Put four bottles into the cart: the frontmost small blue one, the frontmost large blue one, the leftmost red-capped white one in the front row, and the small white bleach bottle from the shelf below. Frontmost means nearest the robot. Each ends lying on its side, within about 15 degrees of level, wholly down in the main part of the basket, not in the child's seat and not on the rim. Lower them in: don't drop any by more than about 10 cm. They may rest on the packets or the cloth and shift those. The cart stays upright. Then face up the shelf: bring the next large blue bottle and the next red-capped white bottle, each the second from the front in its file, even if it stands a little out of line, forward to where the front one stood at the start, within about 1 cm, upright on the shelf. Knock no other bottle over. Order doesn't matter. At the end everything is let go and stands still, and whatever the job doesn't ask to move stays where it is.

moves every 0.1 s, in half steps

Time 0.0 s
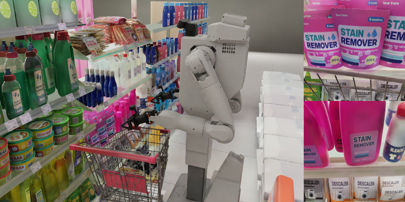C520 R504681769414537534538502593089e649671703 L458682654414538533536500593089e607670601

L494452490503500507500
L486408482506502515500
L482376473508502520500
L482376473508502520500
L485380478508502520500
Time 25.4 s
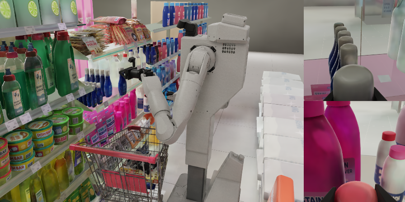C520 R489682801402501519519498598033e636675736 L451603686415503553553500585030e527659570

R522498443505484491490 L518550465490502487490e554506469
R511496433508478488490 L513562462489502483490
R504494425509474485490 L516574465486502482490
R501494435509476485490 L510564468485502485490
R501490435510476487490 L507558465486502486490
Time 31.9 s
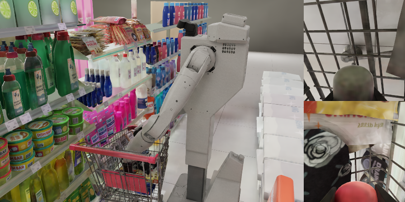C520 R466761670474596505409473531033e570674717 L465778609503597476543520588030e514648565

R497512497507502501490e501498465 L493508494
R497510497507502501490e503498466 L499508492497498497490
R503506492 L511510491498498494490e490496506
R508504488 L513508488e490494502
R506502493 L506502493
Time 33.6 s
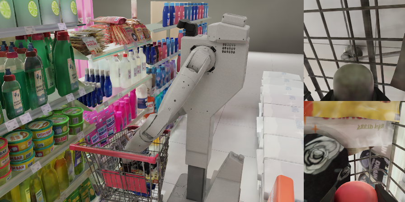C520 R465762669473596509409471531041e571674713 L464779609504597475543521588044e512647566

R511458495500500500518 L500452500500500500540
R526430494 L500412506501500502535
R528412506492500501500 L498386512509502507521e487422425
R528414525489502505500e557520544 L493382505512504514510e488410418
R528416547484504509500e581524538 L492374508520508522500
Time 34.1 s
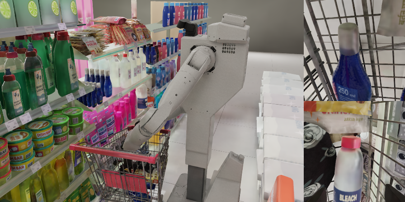C520 R466739670467594505411467533051e577676721 L465758611500598480544518588089e511634553

R538420540477502512500 L493368516527512528500
R554430532471498508500 L501370517530514531500e526398411
R545428546471502510500e596516517 L511372517532514530500e532396415
R532420556472504511500e595514500 L514370518532514530500e533394424
R533414549471504514500e593510494 L513368521532514530500e534394430
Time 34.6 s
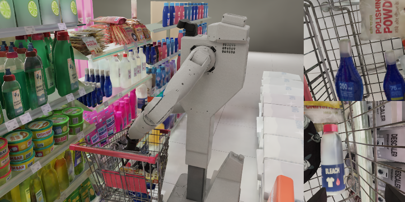C520 R470716682454588486418464544051e597680727 L465730617477597504550508586089e515614536

R547422535469502513500 L509366533533514532500e530400442
R547434541472504511500 L510370539530514531500e529408454
R544446560477508512500 L512384549528514527500
R539448564479510511500e576498486 L509398555525512524500
R538462549482508508500e565498475 L508418557523510519500
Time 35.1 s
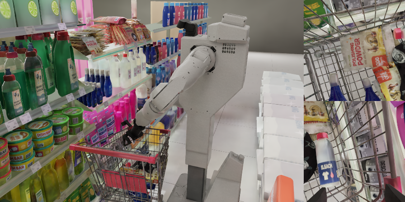C520 R478698697442577473426464557051e614680727 L466701628456585530558501582089e521596527

R535476533483508505500 L507432553519508516500
R531478522483506505500 L503440550517508515500
R525480535487510505500 L502442553515508515500
R524482542490510506500 L499442556515506515500
R526484537487508505500 L502442562517506515500
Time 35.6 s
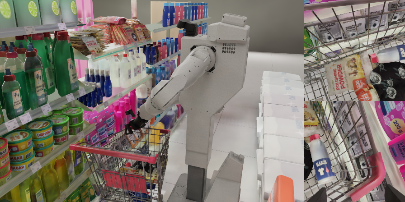C520 R483691707435570470434467567051e624679723 L468688640450575543563498578089e521593526

R529490538489510505500 L501444565516506513500
R528492541491512504500 L502446568516508513500
R526492537489510505500 L501448571516508513500
R524494538489510505500 L501448571516506513500
R524496542491512504500 L504448572516506513500
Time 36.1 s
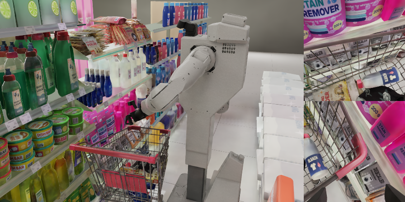C520 R488688719428564473444469577051e632678719 L468676654445564553567497574089e519598528

R526496537490512502500 L506450571515506511500
R526496537490512502500 L505450569515506511500
R523496540491512504500 L500448569516506513500
R523496540491512504500 L502448568516506513500
R522496538491512504500 L505448569516506513500e492552523
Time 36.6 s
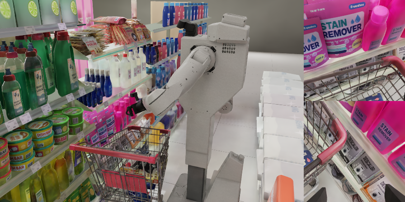C520 R493686730423560478454472584051e637676715 L468667668442554561571496571089e516605532

R522496538491512504500 L505448569515508511500e494554526
R522496538491512504500 L510456567515506509500
R523496540491512504500 L518468566514506507500
R521494541489512505500 L511456569515508511500
R521496541491512504500 L507450569515508511500
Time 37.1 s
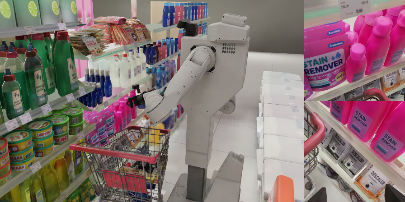C520 R498684743418556485467477592051e641675710 L468654684440539570575496566089e513617539

R521496541492512506500e517494495 L503448566515506511500
R520494539492512506500e516494498 L504448568515506511500
R523496540491512504500 L506450567515506511500
R522494543491512504500 L506448567515506511500
R519494542489512505500 L504448568515506511500
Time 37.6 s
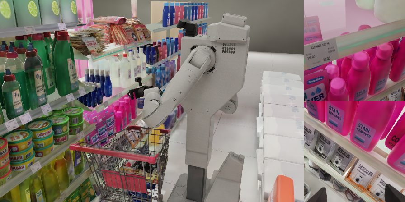C520 R503682755415551491480482596051e643674708 L470642699441526576578496562089e508628549

R519494540492512506500 L503450566515506511500
R516496533493510505500e514496507 L503448566516508513500e488552555
R514498523493508503500e517496515 L503448566514508514500e489550558
R515500520494504500500 L505452565515506511500
R509500516 L510456565514506507500
